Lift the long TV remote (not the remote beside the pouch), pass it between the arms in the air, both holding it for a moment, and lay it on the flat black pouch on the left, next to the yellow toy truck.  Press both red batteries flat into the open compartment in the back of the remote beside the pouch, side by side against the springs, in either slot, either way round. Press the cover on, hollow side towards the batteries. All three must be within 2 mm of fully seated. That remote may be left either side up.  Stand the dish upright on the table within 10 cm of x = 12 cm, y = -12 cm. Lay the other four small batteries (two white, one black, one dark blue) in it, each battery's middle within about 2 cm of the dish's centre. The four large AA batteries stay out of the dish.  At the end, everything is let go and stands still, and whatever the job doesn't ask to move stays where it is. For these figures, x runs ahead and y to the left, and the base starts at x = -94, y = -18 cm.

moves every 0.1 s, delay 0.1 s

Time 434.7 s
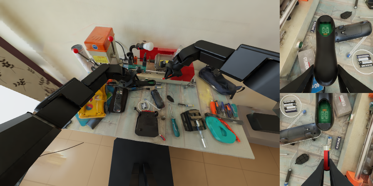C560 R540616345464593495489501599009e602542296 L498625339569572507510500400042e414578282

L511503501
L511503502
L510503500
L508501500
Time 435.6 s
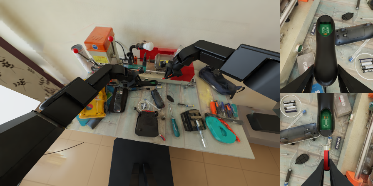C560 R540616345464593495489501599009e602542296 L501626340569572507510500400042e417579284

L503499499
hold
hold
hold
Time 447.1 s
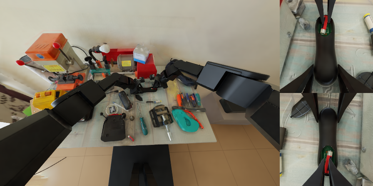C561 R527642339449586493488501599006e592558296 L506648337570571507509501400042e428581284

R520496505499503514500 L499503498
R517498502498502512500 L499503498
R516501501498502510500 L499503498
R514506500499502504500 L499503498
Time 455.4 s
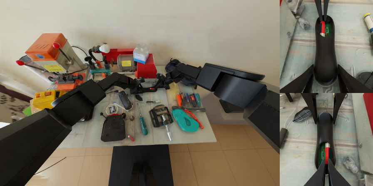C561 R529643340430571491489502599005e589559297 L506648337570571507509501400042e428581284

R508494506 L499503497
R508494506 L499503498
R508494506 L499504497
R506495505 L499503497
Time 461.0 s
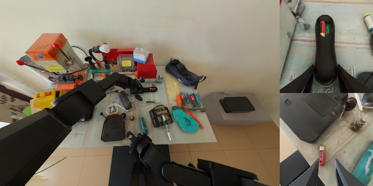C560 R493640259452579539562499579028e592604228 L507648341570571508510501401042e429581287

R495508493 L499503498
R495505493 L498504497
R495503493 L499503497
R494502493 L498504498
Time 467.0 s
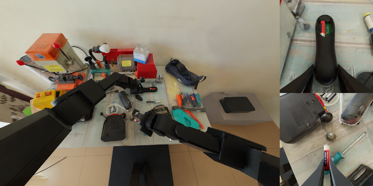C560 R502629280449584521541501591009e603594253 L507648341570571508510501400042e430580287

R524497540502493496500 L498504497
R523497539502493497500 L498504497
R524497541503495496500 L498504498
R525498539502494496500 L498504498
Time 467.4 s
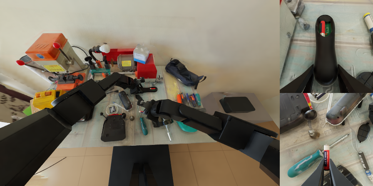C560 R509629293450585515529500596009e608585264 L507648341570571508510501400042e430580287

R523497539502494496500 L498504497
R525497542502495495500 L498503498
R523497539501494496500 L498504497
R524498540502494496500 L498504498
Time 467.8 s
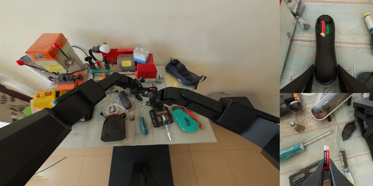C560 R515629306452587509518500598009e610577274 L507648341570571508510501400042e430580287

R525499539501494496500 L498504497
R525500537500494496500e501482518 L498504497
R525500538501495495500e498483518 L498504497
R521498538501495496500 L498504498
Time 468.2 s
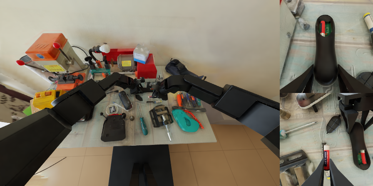C560 R524630320455589503506500600009e610570282 L507648341570571508510501400042e430580287

R518495539501493497500 L498504497
R514496537501493498500 L498504497
R514503534501494497500 L498504498
R515508530500495496500 L498504498
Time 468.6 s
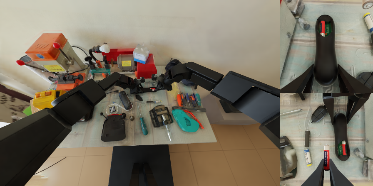C560 R531629333457590498495500600009e607563290 L507648341570571508510501400042e430580287

R512508525500496497500 L498504497
R508505522501497497500 L498504497
R503501512 L498504497
R500504506 L498504497
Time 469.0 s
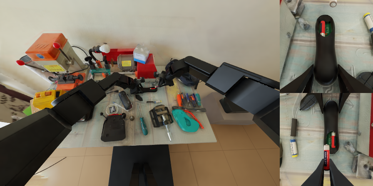C560 R536633342461592495491502600009e602560296 L507648341570571508510501400042e430580287

R497507501 L498504497
R497509500 L498504497
R496507499 L498504498
R497507498 L498504497
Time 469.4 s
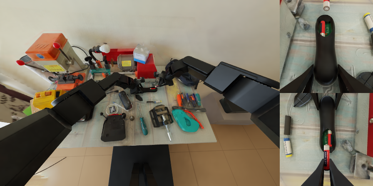C560 R536635344461592496491501600009e600560297 L507648341570571508510501400042e430580287

R497508498 L498504497
R497509497 L498504498
R496509496 L498504497
R496506495 L498504497
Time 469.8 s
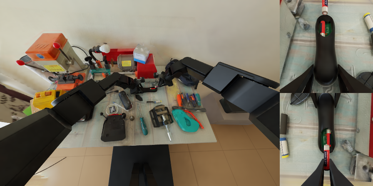C560 R536637344461592496491501600009e599560297 L507648341570571508510501400042e430580287

R496503496 L498504497
R496501496 L498504497
R496501496 L498504497
R496501496 L498504498
R496501496 L498504497
R497501497 L498504497
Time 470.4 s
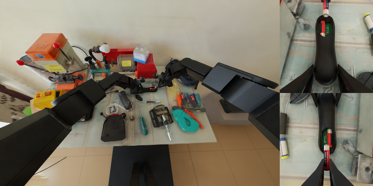C560 R536638344461592495491501600009e599560297 L507648341570571508510501400042e430580287

R497500498 L498504497
R497499499 L498504497
R498500499 L498504497
L498504498
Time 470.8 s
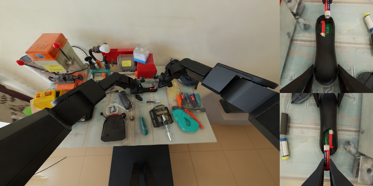C560 R536639343461592495490501599009e599561297 L507648341570571508510501400042e430580287

L498504498
L498504498
L498504497
R496504499 L498504497
R493508498 L498504497
R493510497 L498504497
R496510498 L498504498
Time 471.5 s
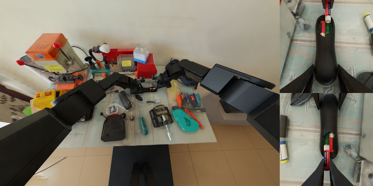C560 R533640342461592495489500599009e598562297 L507648341570571508510501400042e430580287

R501509501 L498504497
R503509501 L498504497
R503509501 L498504497
R503510500 L498504497
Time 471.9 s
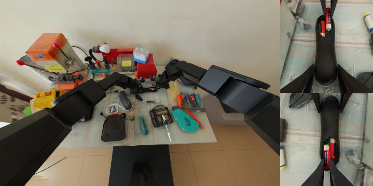C560 R531642342460592496488500599009e595563298 L507648341570571508510501400042e430580287

R501509499 L498504497
R499507499 L498504498
R497505500 L498504497
R497504500 L498504498
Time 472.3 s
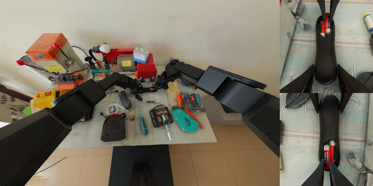C560 R530644342461592496489500599009e594564298 L507648342570571508510501400042e430580287

R498504499 L498504497
R497503499 L498504497
R497503499 L498504497
R497503499 L498504497
R497503499 L498504498
R497503499 L498504497
R497503499 L498504497
R497503499 L498504497
R497504499 L498504497
R498504499 L498504497
R498503499 L498504498
R498503499 L497504498
R498503499 L498504497
R497503499499500500514 L498504497
R497503499499500500506 L498504497
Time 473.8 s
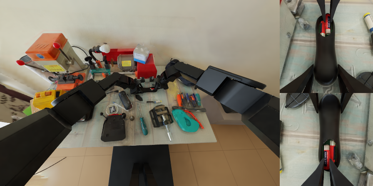C560 R530644343461592496489500599011e594564298 L507648342570571508510501400042e430580287

R498504499 L498504497
R499504498 L498504497
R499504498 L498504497
R499504498 L498504497
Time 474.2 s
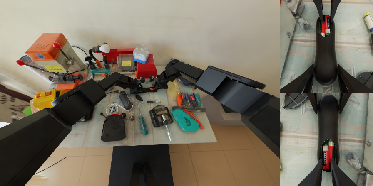C560 R530644343461592496489500599015e594564298 L507648342570571508510501400042e430580287

R499504498 L498504497
R500500499 L498504497
R502497500 L498504497
R503493501 L497504497
R506491502 L498504497
R507491504500501505495 L498504497
R507493504500501508495 L498504497
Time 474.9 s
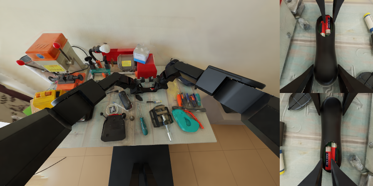C560 R529643341459591494488501599014e594564298 L507648342570571508510501400042e430580287

R516496506500502510495 L497504497
R521495507499503513500 L497504497
R524497508498504512500 L498504497
R525498509498504512500 L497504497
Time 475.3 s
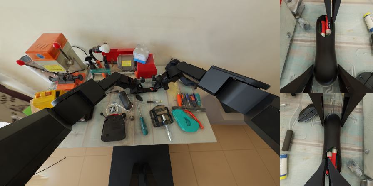C560 R528640341442581492486500599005e596563298 L507648342570571508510501400042e430580287

R520500508499503506500 L497504497
R520502507499503503500 L498504497
R516498507500503507500 L497504497
R517502508500503503500 L498504497
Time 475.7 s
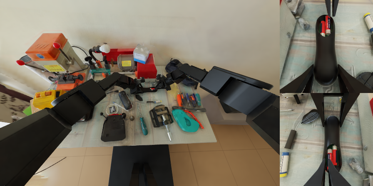C560 R529640341430571490486501599005e597563297 L507648342570571508510501400042e430580287

R517506507500503499500 L498504497
R514505508500503498500 L497504497
R510501507 L497504497
R510500507 L497504497
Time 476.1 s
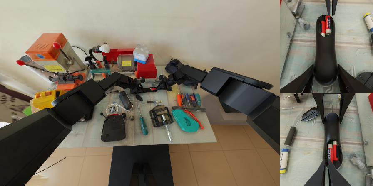C560 R532642341429569490488501599005e597563297 L507648342570571508510501400042e430580287

R510499506 L498504497
R510499506 L497504497
R509499506 L498504497
R508498506 L498504497
R506498506 L498504497
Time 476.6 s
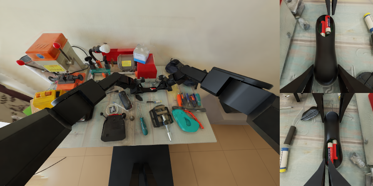C560 R533642341429569490488502599005e597562297 L507648342570571508510501400042e430580287

R504498505 L497504497
R503499502 L497504497
R502500501 L498504497
L497504497
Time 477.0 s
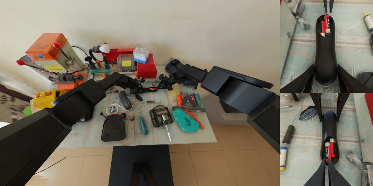C560 R533642342429570491489501599005e597562298 L507648342570571508510501400042e430580287

L497504497
L498504497
L497504497
R504501502 L497504497
R507501504 L498504497
R501503503 L497504497
R493505501 L497504497
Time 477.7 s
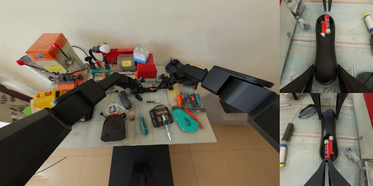C560 R535642343429570491489501599005e597561298 L507648342570571508510501400042e430580287

R489503498 L497504497
R489503497 L498504497
R485503496 L497504497
R484503495 L497504497
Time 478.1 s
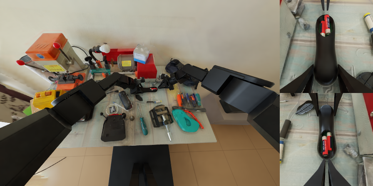C560 R536643344431572493490501599005e597561298 L507648342570571508510501400042e430580287

R484502495 L497504497
R485502494 L497504497
R485503493 L497504497
R484504493499498502500 L498504497
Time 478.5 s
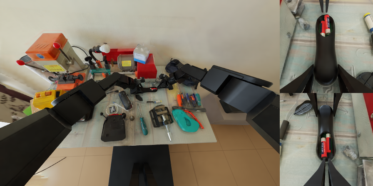C560 R535643345431572493490500600005e596561298 L507648342570571508510501400042e430580287

R484505492499498502500 L497504497
R484505493 L497504497
R487506493 L497504497
R489506492 L497504497
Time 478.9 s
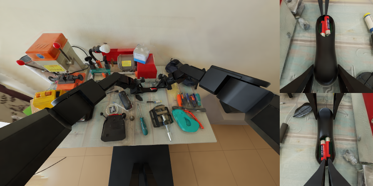C560 R533643345431572493490499599005e595562299 L507648342570571508510501400042e430580287

R490506492 L497504497
R491505492 L497504497
R491505493 L497504497
R491505493 L497504497
R491505493 L497504497
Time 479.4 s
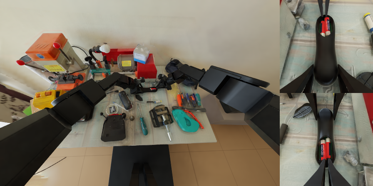C560 R532644344430572493490500599005e595562299 L507648342570571508510501400042e430580287

R493504494 L497504497
R493503495 L497504497
R493503495 L497504497
R494503495 L497504497
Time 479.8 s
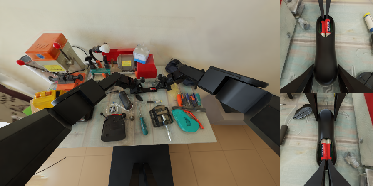C560 R532644344430571493490500599005e594563299 L507648342570571508510501400042e430580287

R495502496 L497504497
L497504497
R498500499 L497504497
L497504497
R498500499 L497504497
L497504497
L497504497
L497504497
R502498500 L497504497
R504497500 L497504497
R505492502 L497504497
R506487503 L497504497
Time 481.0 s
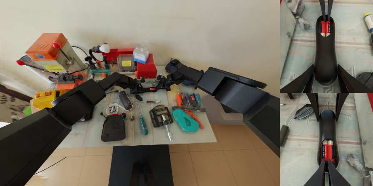C560 R531645343430571492489500599005e594563298 L507648342570571508510501400042e430580287

R506475499 L497504497
R507465497 L498504497
R504469494501505498540 L498504497
R512482495501513492540 L497504497
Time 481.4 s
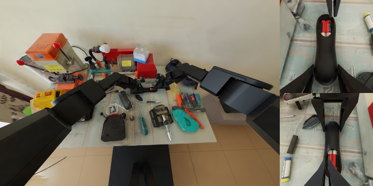C560 R527637340431572490488503599012e598563296 L507648342570571508510501400042e430580287

R512491490500515490535 L497504497
R508491487500514490516 L497504497
R505489490501513490506 L497504497
R504487490500513491500 L497504497
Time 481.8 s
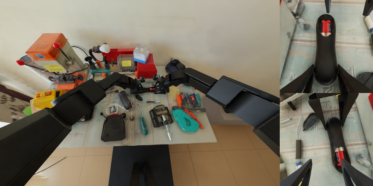C560 R527636334442582501510505599053e606569287 L507648342570571508510501400042e430580287

R505489490500513490500 L497504497
R506490490501512491500 L497504498
R507490495501508495500e508505487 L497504498
R509491498501507495500 L497504497
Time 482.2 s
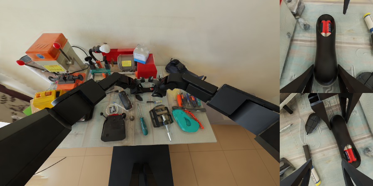C560 R524634328454588509526504596053e607573281 L507648342570571508510501400042e430580287

R511493502501509494500 L497504497
R506493498501507495500 L497504497
R507494499501507495500 L497504497
R507494503501504497500 L497504497
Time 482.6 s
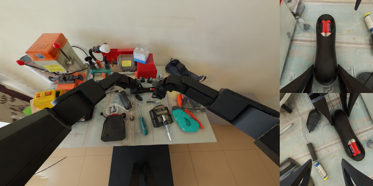C560 R525634326462592511537504593053e608576278 L507648342570571508510501400042e430580287

R505493503501504497500 L497504498
R507494504501507495500 L497504497
R505494502502505496500 L497504497
R504495503501502499500 L497504497
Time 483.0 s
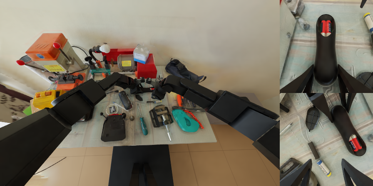C560 R524633324468594513542502591053e607577278 L507648342570571508510501400042e430580287

R507495506 L497504497
R510496508502502498500 L497504497
R511496509502502498500 L497504497
R509496508 L497504497
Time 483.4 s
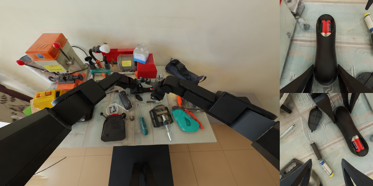C560 R524633323468594513543502590053e606578277 L507648342570571508510501400042e430580287

R509497508 L497504497
R510497508 L497504497
R507498505 L497504497
R506499505 L497504497
R505499504 L497504497
R505499504 L497504497
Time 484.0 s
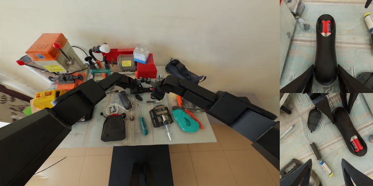C560 R524633324468594513543502590053e606578277 L507648342570571508510501400042e430580287

R503499502 L497504497
R502500501 L497504497
L497504497
L497504497
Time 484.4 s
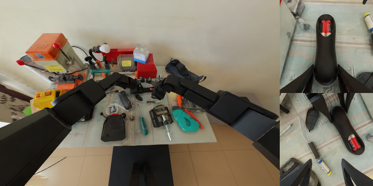C560 R525632324469594514543501590053e607577277 L507648342570571508510501400042e430580287

L497504497
L497502497
L497500497
L497500497500500501515
L499500497500500500515
L500500496499500499511
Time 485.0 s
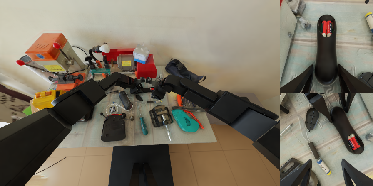C560 R525632324469594514543501590053e607577277 L507648342569572509511501401049e430580287

L499500495
L499501495
L499501495
L500500496
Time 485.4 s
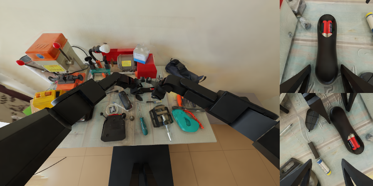C560 R525632324469594514543501590053e607577277 L507648342568572508511501401055e430580287

L500497497
L499494500
L498488503
L496483506
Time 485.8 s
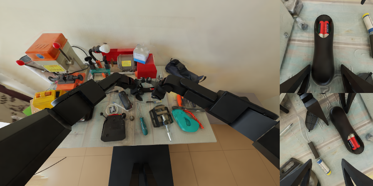C560 R525632324469594514543501590053e607577277 L507648340568573506510499401056e429580287

L493480509
L491479512
L490478514
L490477516503499499500
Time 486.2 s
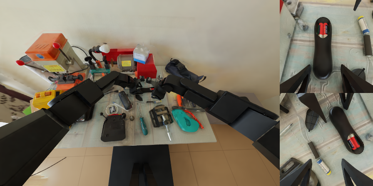C560 R525632324469594514543501590053e607577277 L505644340568573505510497401056e427580286

L487471517504499499500
L483467516504499499500
L481466514504500499500
L481467513504499499500
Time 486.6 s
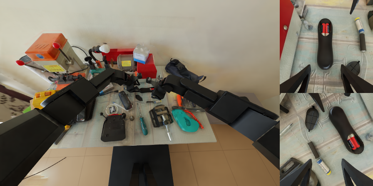C560 R525632324469594514543501590053e607577277 L500638341568573504510497401056e422578286

L481464509504499499500
L480460504504500498500
L477462498501499496500
L476464493498498493500
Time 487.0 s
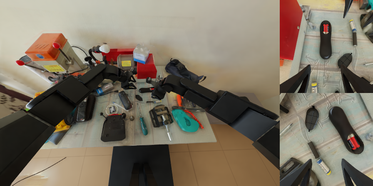C560 R525632324469594514543501590053e607577277 L493627340569572505510497401056e414575283

L484479496500499496500
L487488494497498494500e489502488
L490486491492497488500e490503487
L486486490490495486500
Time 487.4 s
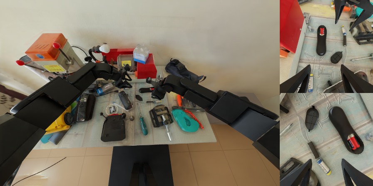C560 R525632324469594514543501590053e607577277 L488619336577564501511489401056e407574278

L478490491489495489500
L476492492489494489500
L478493491489494489500
R487502501499505499500 L480494489488495488500
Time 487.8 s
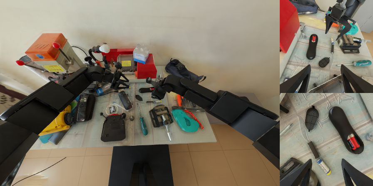C560 R525632324469594514543501590053e606578278 L484613330589546496511471405056e402573273

R473503503498509498500 L480495489488496489500
R454503500497508500500 L480495491489495490500
R446504498497508500500 L481496490490496491500
R464505497497506500500 L485498493493497494500
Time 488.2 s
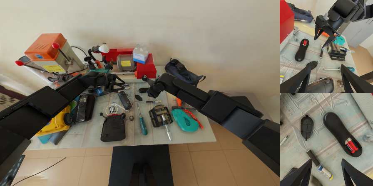C560 R518632328476595517556499583053e598581280 L479608324596527494508454412056e398572269

R468511497497505499500 L486499494493497495500
R467516499497508498500e465507512 L485492493491496491500
R467515496496505499500e469504512 L485499494493497495500
R470515497 L486499493493497495500
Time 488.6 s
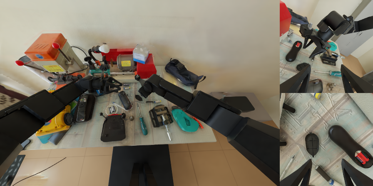C560 R507636328481597517565499576053e587585283 L475606320599515495504443418056e395571266

R478516502 L488494495493496492500
R484521500 L487497493494497495500
R485515497 L490498496496498496500
R489508496 L491495496496499496500
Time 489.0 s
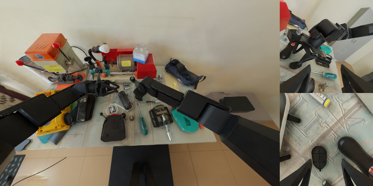C560 R501642329481597517566500575053e580586285 L471604317600505497501435424056e393570264

R492503495 L492493497495498494500
R493502495 L490497494495498496500
R492502495 L491497496496498496500
R492502495e497497505 L494496496497499497500
